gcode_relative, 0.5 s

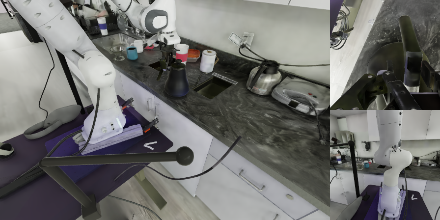R 372 -24 121, 2 -1 -100, 89 45 1, 44. Camera -181 -624 549, 50 56 -67, 74 -67 0

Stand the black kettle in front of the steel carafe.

G91 G1 X-0.1 Y-0.1 Z0.2 A0.1 B0.2 C-0.1 S4.7
